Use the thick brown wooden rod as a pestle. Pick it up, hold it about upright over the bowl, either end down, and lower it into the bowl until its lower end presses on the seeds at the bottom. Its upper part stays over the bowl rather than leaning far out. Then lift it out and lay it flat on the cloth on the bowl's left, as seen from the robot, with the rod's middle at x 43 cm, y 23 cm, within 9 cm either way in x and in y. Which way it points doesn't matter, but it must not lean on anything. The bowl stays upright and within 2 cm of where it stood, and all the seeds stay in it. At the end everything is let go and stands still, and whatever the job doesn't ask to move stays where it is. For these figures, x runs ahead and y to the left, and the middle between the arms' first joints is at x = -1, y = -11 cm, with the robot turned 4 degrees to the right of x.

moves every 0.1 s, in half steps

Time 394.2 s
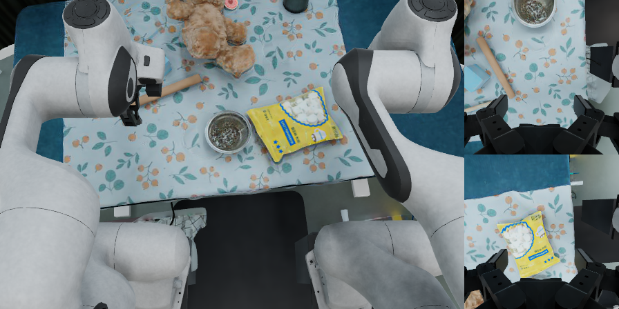C573 R569706345498600502499502400085e570623225 L445708343500600501498501400085e445623224

L491508523500498496495
L483518544501496494495
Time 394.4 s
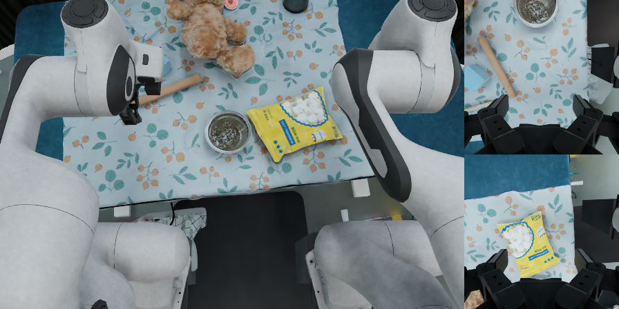C573 R569706345498600502499502400085e570623225 L444708344500600502499502400083e444623224

L477532562500490486493
L481538560498488482500
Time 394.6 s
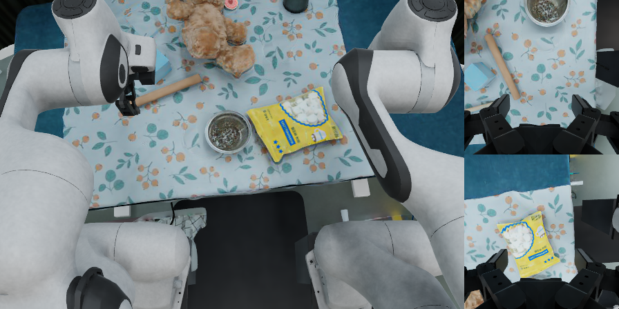C573 R569706345498600502499502400085e570623225 L441712352506600501504501400078e444619235

L482532552500488480500
L482536548502488482495
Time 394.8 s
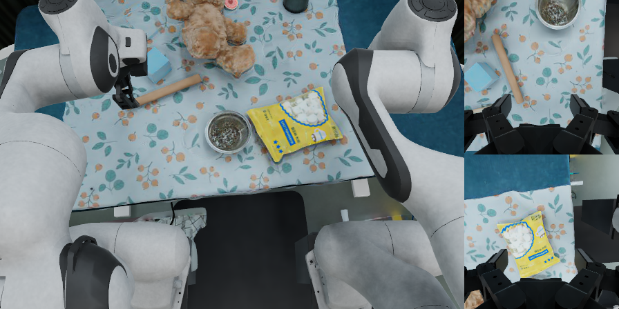C573 R569706345498600502499502400085e570623225 L439715356512599501507501400076e443617240

L482544548502488480495
L482552550502488480500
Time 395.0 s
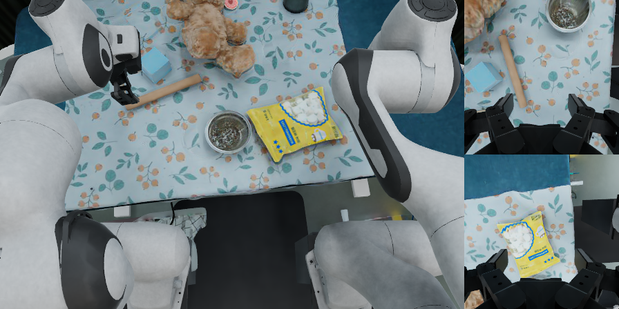C573 R569706345498600502499502400085e570623225 L437721361520598503514501401071e441615249

L490530533501492488500
L495530530501492488500
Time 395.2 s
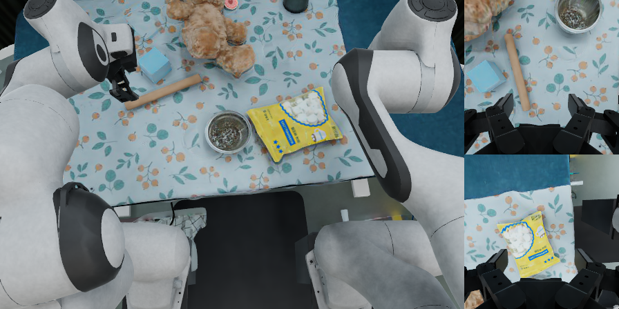C573 R569706345498600502499502400085e570623225 L436724365524597505517500401071e440615255

L494538532504490482500
L481562544505488478500
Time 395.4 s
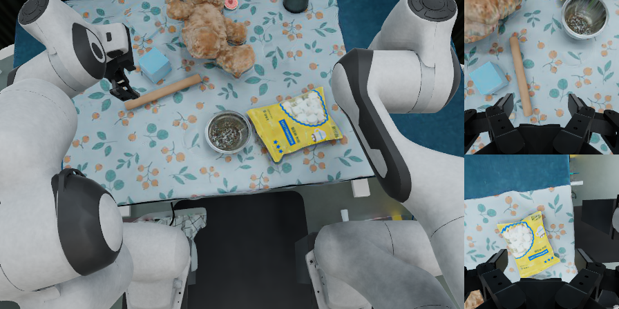C573 R569706345498600502499502400085e570623225 L434729368531595507522500402071e440615260

L488542531501492488500
L499534528503492488491
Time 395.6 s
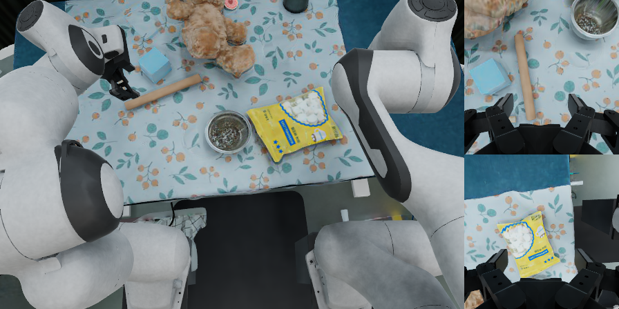C573 R569706345498600502499502400085e570623225 L433734371534594508525500403069e439615267

L499542528506488483491
L486570533507486479495
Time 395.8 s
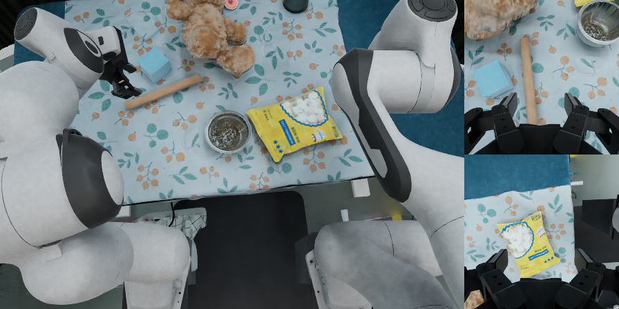C573 R569706345498600502499502400085e570623225 L432739373540591512530500405062e439616272

L491548525503492488500
L503532525505494489496
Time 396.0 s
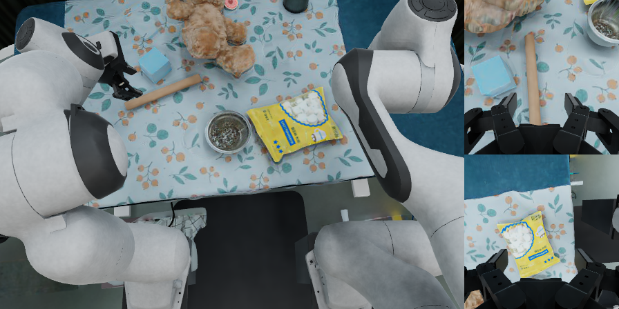C573 R569706345498600502499502400085e570623225 L432744376544589515532500405061e439617279

L504534519508490487495
L496556516506490487500
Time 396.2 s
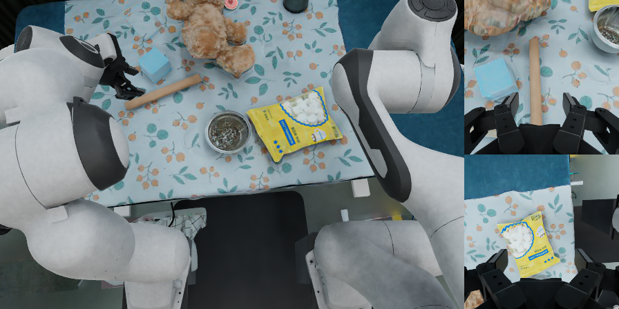C573 R569706345498600502499502400085e570623225 L432748377548586518536500407057e439618283

L496548516503492490500
L502516516503496492500
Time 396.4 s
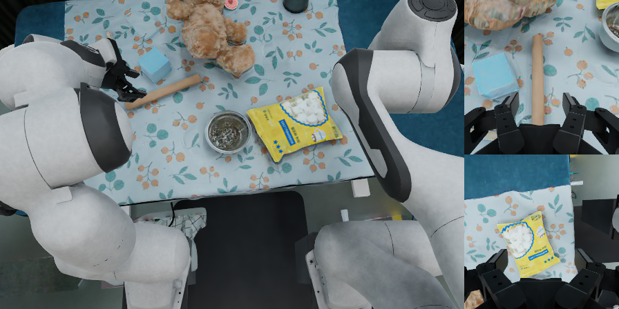C573 R569706345498600502499502400085e570623225 L432752379550584520538499408057e439619288

L503514508502498496495
L502518504502498498495
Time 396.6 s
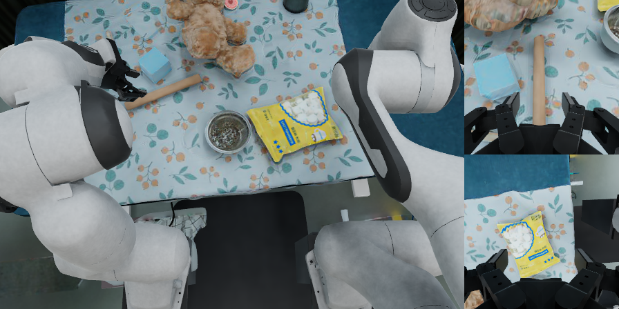C573 R569706345498600502499502400085e570623225 L432753379551584521539500408054e439620289

L504524504
L502520504502500498500
